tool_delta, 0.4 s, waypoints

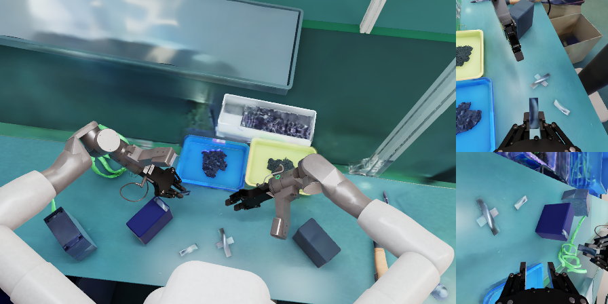R 40 1092 342, -77 63 -12, -64 -76 11, 33. L -112 1054 366, 70 64 -31, -32 -11 -94, 14. Camera 1245, 2 91 42, 100 -2 0

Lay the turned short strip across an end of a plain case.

R521471550562511484499 L453559470492440528495
